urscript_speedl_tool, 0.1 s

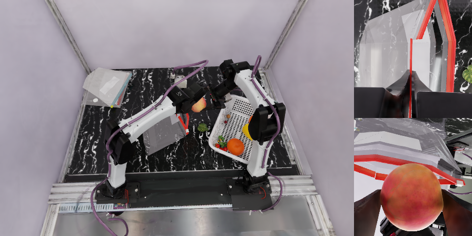R 105 736 518, -66 74 -14, 40 18 -90, 75. L -10 746 504, -21 71 68, 98 11 18, 1. Camera 954, 0 86 51, 100 0 0

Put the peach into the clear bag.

speedl(in_tool([-0.020, -0.012, 0.014, 0.01, -0.11, -0.14]), a=5) # right
rq_move(157) # right
speedl(in_tool([0.000, 0.000, 0.000, 0.00, 0.00, 0.00]), a=5) # left
rq_move(255) # left
